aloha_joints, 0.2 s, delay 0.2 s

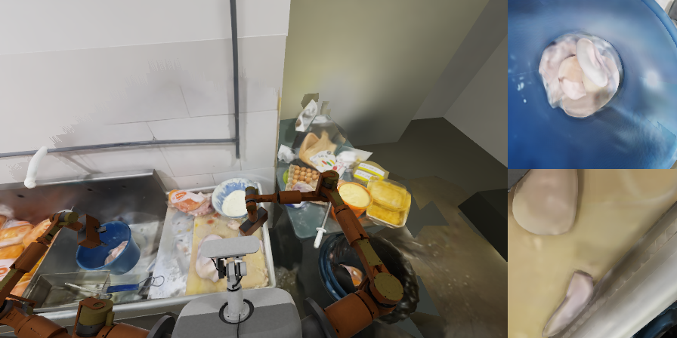R joints 39 74 4 -87 80 94 49, 414 -80 111, 4 -4 -100, 62 -78 6, 84. L joints 8 9 -53 -76 -90 81 58, 484 747 91, 8 -14 -99, -92 -40 -2, 84. Camera -60 -57 1151, 66 -4 -75, -10 -99 -3
[0.137, 0.154, -0.924, -1.332, -1.572, 1.406, 1.010, 1.00, 0.684, 1.284, 0.074, -1.512, 1.388, 1.645, 0.860, 1.00]

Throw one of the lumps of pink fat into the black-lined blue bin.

[0.137, 0.154, -0.924, -1.332, -1.572, 1.406, 1.010, 1.00, 0.632, 1.348, 0.134, -1.487, 1.356, 1.685, 0.877, 1.00]
